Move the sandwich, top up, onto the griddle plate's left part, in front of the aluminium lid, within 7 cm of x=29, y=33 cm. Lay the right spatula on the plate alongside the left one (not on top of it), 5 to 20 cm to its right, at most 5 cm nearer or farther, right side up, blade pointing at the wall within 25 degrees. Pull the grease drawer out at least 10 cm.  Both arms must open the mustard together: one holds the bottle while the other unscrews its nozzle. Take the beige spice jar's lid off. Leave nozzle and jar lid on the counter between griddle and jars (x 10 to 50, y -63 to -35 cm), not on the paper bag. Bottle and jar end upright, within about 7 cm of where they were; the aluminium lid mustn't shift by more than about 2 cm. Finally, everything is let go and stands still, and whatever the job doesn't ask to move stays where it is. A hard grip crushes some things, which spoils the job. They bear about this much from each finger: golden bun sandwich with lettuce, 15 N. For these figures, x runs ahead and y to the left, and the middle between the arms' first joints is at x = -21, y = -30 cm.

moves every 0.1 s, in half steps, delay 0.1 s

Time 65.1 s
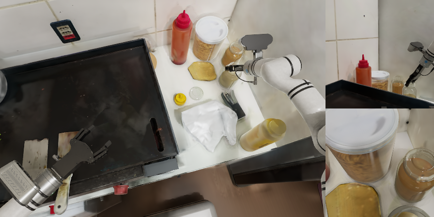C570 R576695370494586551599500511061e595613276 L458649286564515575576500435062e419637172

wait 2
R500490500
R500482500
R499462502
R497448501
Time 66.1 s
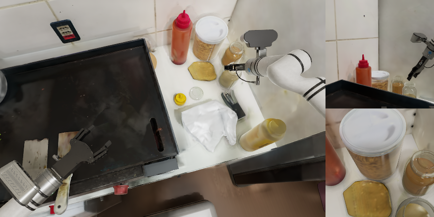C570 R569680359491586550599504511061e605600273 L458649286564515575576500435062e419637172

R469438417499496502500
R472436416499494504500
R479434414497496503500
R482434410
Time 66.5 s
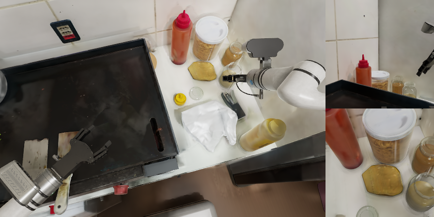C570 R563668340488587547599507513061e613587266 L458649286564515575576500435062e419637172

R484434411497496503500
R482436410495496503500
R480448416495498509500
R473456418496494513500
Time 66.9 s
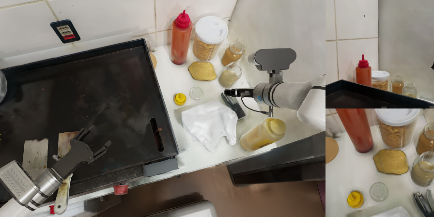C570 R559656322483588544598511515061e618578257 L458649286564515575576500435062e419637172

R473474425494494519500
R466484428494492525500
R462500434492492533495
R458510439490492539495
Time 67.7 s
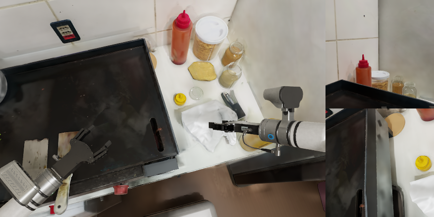C570 R540657294436571528576558528053e633579240 L458649286564515575576500435062e419637172

R453534441482494549494
R450534440482494549500e552650489
R446530439482492551495e537670476
R445524443482492551500
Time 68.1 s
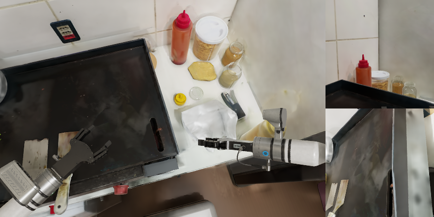C570 R530664281414548516551582527047e640605237 L458649286564515575576500435062e419637172

R443522442484492552494
R443520442486490550500
R458536453487492542500
R471548466490496532500
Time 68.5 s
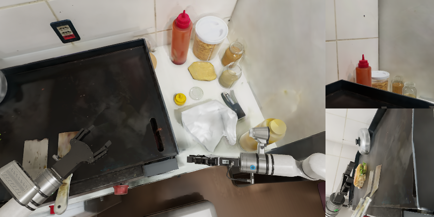C570 R520670270402519506520595523042e638636228 L458649286564515575576500435062e419637172

R487556481492498518500
R499556489495500509500
R505542497e474534483
R503526497
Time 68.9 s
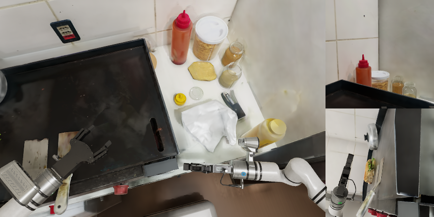C570 R520682267401511505512597520042e631650223 L458649286564515575576500435062e419637172

R499510502
hold
hold
hold
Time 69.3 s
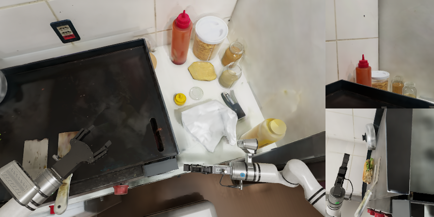C570 R520683267401511505512597519042e629652222 L458649286564515575576500435062e419637172

R491500501
R483502501
R468502501499500502492
R456502501499498502492
R458502501500498500492
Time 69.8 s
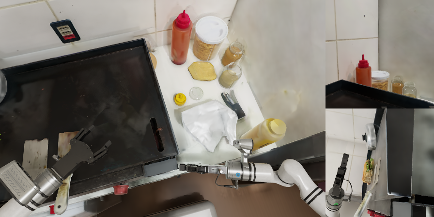C570 R514684267401510505511597519035e627654223 L458649286564515575576500435062e419637172

R465502504500500500495
R477500501
R484500499
R492500500500500500469
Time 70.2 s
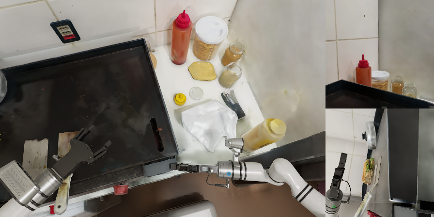C570 R509684268401511505511597519031e625656226 L458649286564515575576500435062e419637172

R496500499500500500469
R498500499500500500481
R500500500500500500493
R500500500500500500493
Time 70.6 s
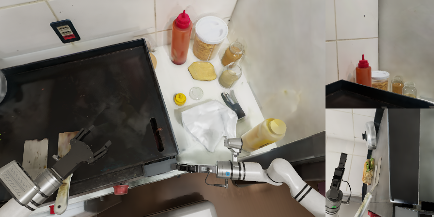C570 R509684268401510505511597519007e625656225 L458649286564515575576500435062e419637172

R500500500500500500493
R502500494
R502500488
R506500473
R511500459
R515500444
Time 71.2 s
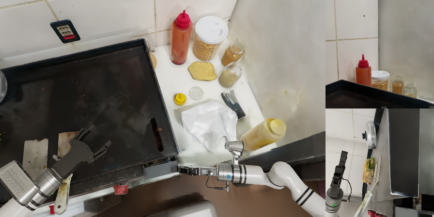C570 R510684263401510505511598519007e626655221 L458649286564515575576500435062e419637172

R516500436
R517502434
R517502434
R517500434
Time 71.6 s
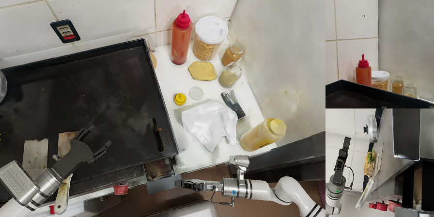C570 R513684251401510506511597519007e629653211 L458649286564515575576500435062e419637172

R518502435
R515502444
R512502454
R508502469
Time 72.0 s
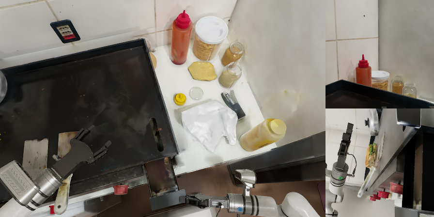C570 R516684241401510505511598519007e630650202 L458649286564515575576500435062e419637172

R505502478
R502502488500498500528
R502502492500498500528
R501500496500500500522
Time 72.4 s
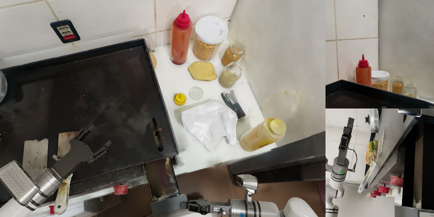C570 R516684238401510504511598519029e630649199 L458649286564515575576500435062e419637172

R500500500500500500506
hold
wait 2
R511498499
R519498500
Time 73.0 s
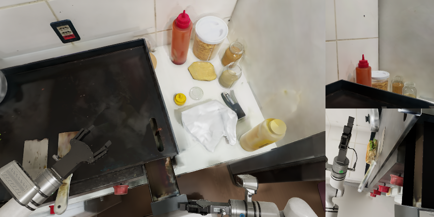C570 R517684238401510504510598519034e631648199 L458649286564515575576500435062e419637172

R538498499
R549496499
R547498498
R539498497
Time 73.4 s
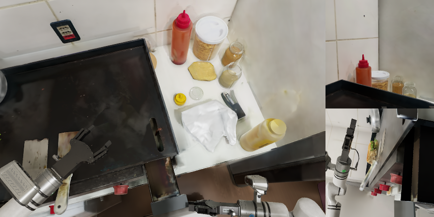C570 R525683238401510504510597520034e633645197 L458649286564515575576500435062e419637172

R525500500
R516500501
R508498500
hold
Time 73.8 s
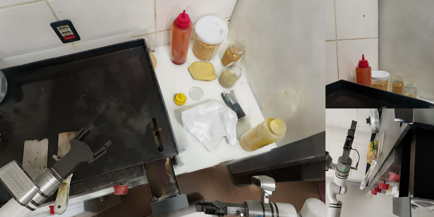C570 R529683237401510504511598519034e634643197 L458649286564515575576500435062e419637172

hold
hold
hold
hold
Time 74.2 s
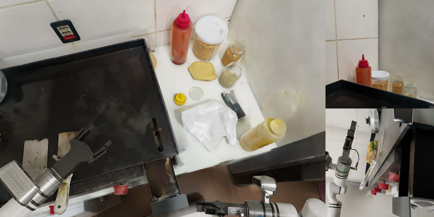C570 R529683238401510504511598519034e634643196 L458649286564515575576500435062e419637172

hold
hold
hold
hold
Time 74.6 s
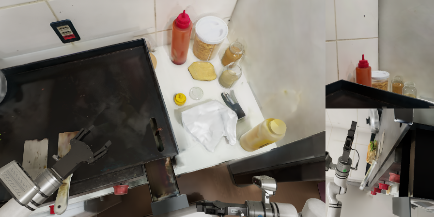C570 R529683238401510504511598519034e634643196 L458649286564515575576500435062e419637172

hold
hold
hold
hold
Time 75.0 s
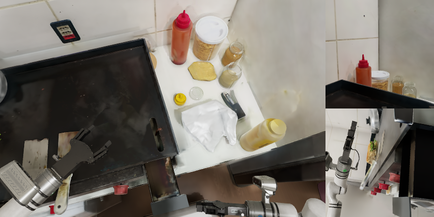C570 R529683238401510504511598519034e634643196 L458649286564515575576500435062e419637172

done
